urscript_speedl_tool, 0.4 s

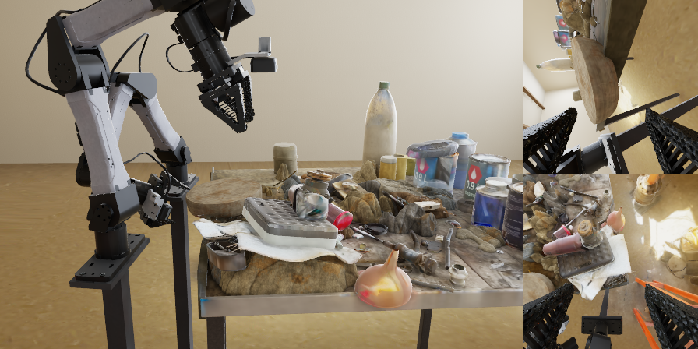R -31 139 803, 46 89 -3, -11 2 -99, 94. L -212 419 1143, 80 43 41, -39 90 -19, 93. Camera 442, 0 28 96, 100 -1 0

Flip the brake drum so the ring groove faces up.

speedl(in_tool([0.000, 0.000, 0.000, 0.00, 0.00, 0.00]), a=5) # right
rq_move(0) # right
speedl(in_tool([0.012, -0.026, 0.075, 0.31, 0.07, 0.05]), a=5) # left
rq_move(37) # left
